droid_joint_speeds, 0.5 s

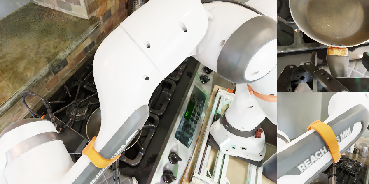R joints 35 35 19 -86 -27 86 -24, 424 366 99, -10 -58 -81, -99 13 3, 81. Camera 189 482 685, 28 -55 -79, -89 -45 0

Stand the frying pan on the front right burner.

[-0.02, -0.02, -0.01, -0.09, 0.00, 0.08, 0.02, 0.08]
